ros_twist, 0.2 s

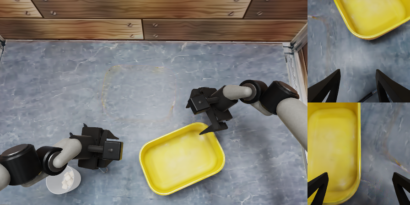R 442 -125 105, -31 57 -76, 91 41 -6, 89. L 344 112 128, 12 -55 -83, -98 4 -17, 49. Camera 254 -24 777, 33 4 -94, 4 -100 -3

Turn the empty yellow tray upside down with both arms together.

right_twist: {linear: {x: 0.000, y: 0.000, z: 0.000}, angular: {x: 0.00, y: 0.00, z: 0.00}}
right_gripper: {position: 0.089}
left_twist: {linear: {x: 0.076, y: -0.154, z: -0.025}, angular: {x: -0.39, y: 0.31, z: 0.81}}
left_gripper: {position: 0.051}
